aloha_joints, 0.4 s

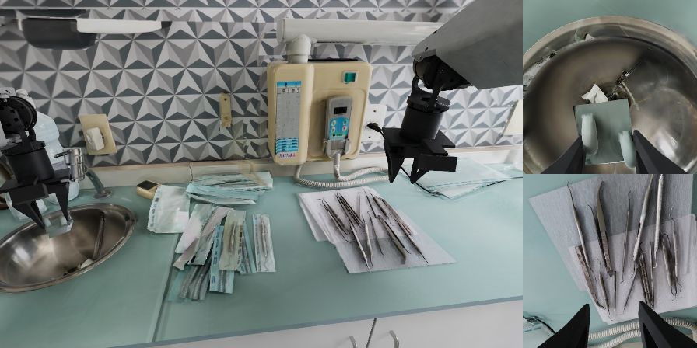R joints 22 -166 -11 96 -18 51 33, 606 -217 156, 12 -2 -99, 14 99 0, 38. L joints -35 122 27 -84 28 -48 84, 575 485 80, -11 -7 -99, -56 83 0, 37. Torso joints -520. Base. Camera 150 59 394, 89 1 -45, 0 -100 -1
[-0.618, 2.131, 0.469, -1.461, 0.491, -0.832, 1.469, 0.42, 0.389, -2.906, -0.199, 1.678, -0.309, 0.888, 0.569, 0.43, -0.520, 0.000, 0.000, 0.000]

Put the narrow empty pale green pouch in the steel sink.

[-0.733, 2.117, 0.476, -1.465, 0.379, -0.833, 1.336, 0.35, 0.389, -2.906, -0.199, 1.678, -0.309, 0.888, 0.569, 0.44, -0.520, 0.000, 0.000, 0.000]
